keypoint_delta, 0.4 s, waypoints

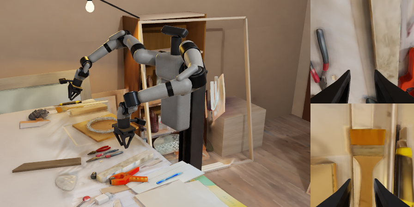R -531 722 2083, -42 90 -11, -44 -9 89, 29. L -139 716 1421, 0 100 0, 63 0 -78, 32. Base. Camera 805, 0 34 94, 100 0 0

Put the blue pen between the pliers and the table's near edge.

R500500500498500504502500496 L588499430506501491492501508 B500500500
